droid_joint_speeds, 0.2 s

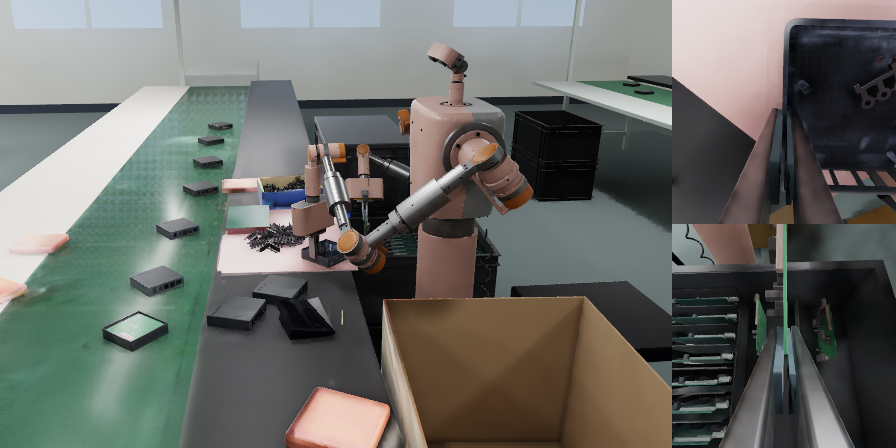R joints 75 -59 -45 -100 76 122 -98, 173 -502 -65, 6 64 -76, 100 -10 -1, 2. L joints -140 -97 156 -96 -49 117 -36, 410 73 40, -1 0 -100, -74 -67 1, 2. Camera 524 1712 729, -10 -93 -34, -99 11 0

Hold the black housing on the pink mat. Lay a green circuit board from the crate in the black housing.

[0.18, 0.19, 0.19, -0.31, 0.42, 0.38, 0.60, 1.00, -0.06, -0.15, 0.05, 0.23, 0.02, -0.08, 1.05, 1.00]
